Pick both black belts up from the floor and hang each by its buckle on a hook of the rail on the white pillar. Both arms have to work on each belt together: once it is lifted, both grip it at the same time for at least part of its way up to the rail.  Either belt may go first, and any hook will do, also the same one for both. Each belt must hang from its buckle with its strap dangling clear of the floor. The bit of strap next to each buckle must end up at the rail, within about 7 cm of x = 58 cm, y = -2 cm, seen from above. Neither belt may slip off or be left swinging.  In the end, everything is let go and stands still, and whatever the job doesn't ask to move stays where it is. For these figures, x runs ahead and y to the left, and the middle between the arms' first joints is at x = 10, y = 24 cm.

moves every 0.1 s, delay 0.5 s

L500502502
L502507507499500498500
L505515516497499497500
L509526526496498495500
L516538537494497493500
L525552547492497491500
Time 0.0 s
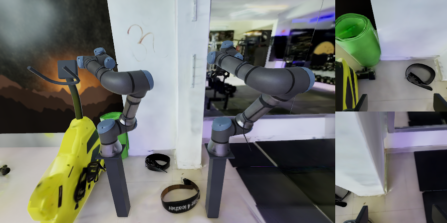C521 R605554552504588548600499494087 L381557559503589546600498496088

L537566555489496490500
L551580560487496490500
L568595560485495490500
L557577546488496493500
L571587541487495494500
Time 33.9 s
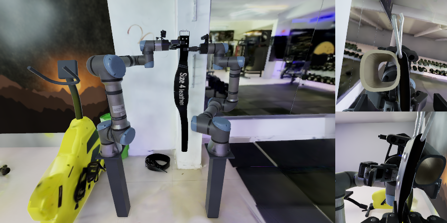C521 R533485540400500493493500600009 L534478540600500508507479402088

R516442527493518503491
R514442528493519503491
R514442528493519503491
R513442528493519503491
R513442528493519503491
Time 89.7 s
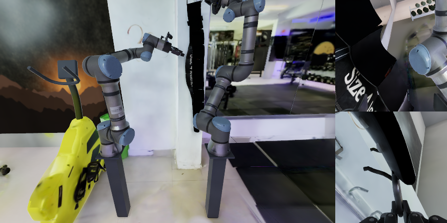C521 R561396565417469547469456416012 L533492549591534522512531406088

L457430481511483468500
L456436478509486469500
L457444477508488471500
L460453478506491474500
L466463481505493478500
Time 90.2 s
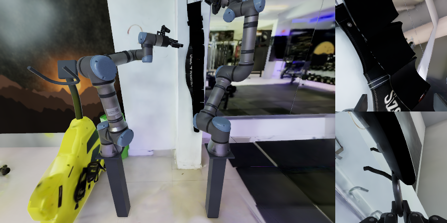C521 R561396565417469547469456416012 L525472549587504550545539419088

L474473485503496484500
L483483490502498489500
L490490494501499494500
L495495497501499497500
L497498498
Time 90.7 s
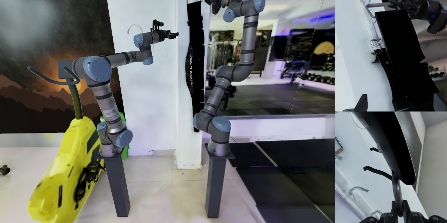C521 R561396565417469547469456416012 L513454543576474560565529430088

L498499499
hold
hold
hold
hold
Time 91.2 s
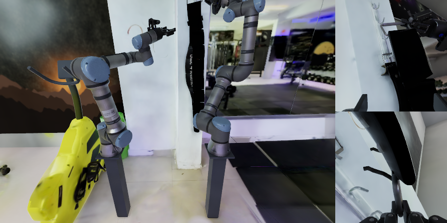C521 R561396565417469547469456416012 L509450541572466561569525432088

hold
R502498505501502502490
R504497511502503504490
R504497511502503505490
R504497515502503505490
R504498518501502504490
R503498516501502503490
R503499518
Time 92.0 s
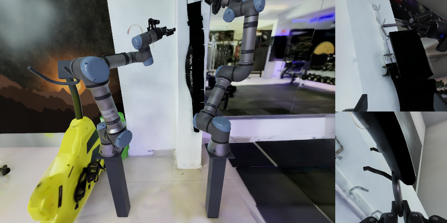C521 R561396566418468547468457416012 L509450541571466561569525432088

R502499519
R501500517
R501500517
R501500517
R501500517
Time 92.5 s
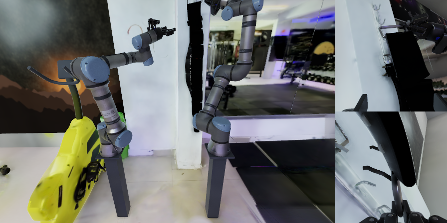C521 R562395570421464549468456416012 L509450541572466561569525432088

R500500514
R500500513
R500501512
R500501511
R500501511
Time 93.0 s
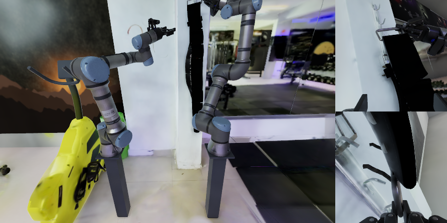C521 R563395576421463549468456416012 L509450541572466561569525432088

R500501510
R500502508501500499490
R500503507
R500504505503500499490
R501504504503500499490
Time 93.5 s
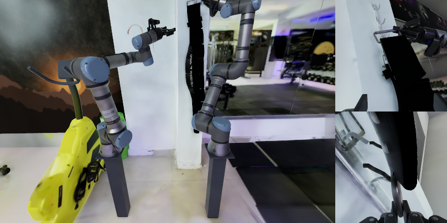C521 R563395579421463549468456416012 L509450541572466561569525432088

R501505504503500499490
R502505503503500499490
R501505502
R501505502503499499490
R501505502
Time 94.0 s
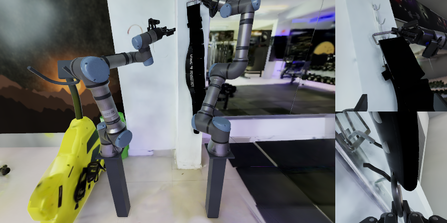C521 R562396581421463549467458415012 L509450541572466561569525432088

R501505502503499499490
R501504501
R501504501
R501504501502500500490
R501504501
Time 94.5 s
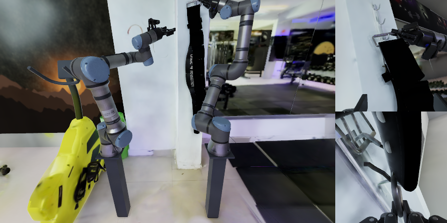C521 R562397581420463548467461414012 L509450541572466561569525432088

R501504501502500499490
R500505501
R500505501503500499490
R500504501503500499490
R500503501
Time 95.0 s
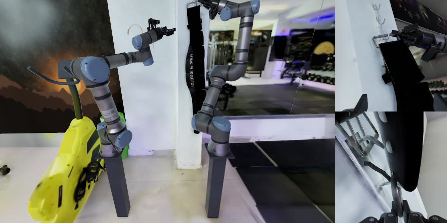C521 R563398581420462547467463413012 L509450541572466561569525432088

R499502500
hold
hold
hold
hold
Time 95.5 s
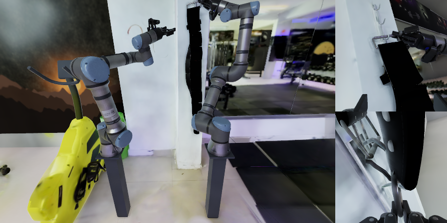C521 R563399582420461546467465412012 L509450541572466561569525432088

hold
hold
R499501500500500500514
R499501500500500500514
R499501500500500500514
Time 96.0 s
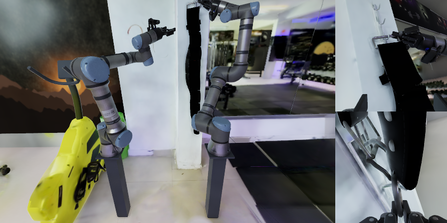C521 R563399582420461546467466412012 L509450541572466561569525432088

R499501500500500499514
R499500500500500499512
R501501501
hold
hold
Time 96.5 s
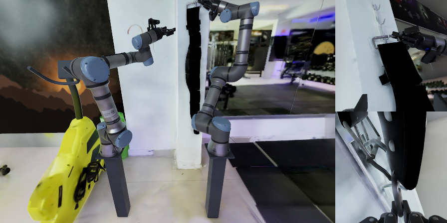C521 R563399582420461546466466412013 L509450541572466561569525432088

hold
hold
hold
hold
hold
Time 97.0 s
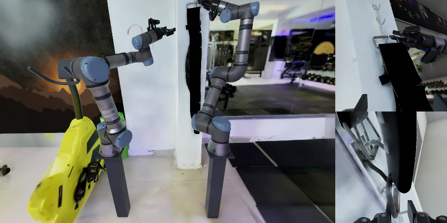C521 R562399581420462546466466412026 L509450541572466561569525432088

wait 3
R506500498
R520501491501500502500
R538506480
R551514467
R557524457
R552531452500500499500
R540531457
R525524469
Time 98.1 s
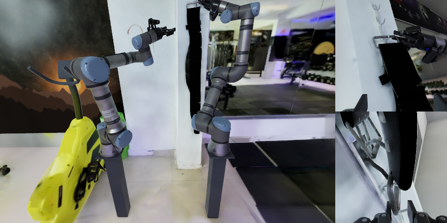C521 R565400581420461546466466412026 L509450541572466561569525432088

R514516481
R507509490
R503505495
R501502497
hold
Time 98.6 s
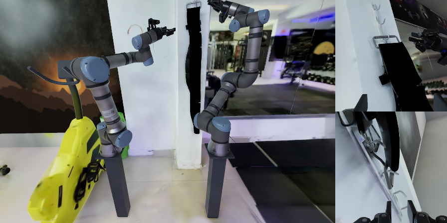C521 R581407569420460546466466412026 L509450541572466561569525432088

hold
hold
hold
hold
hold
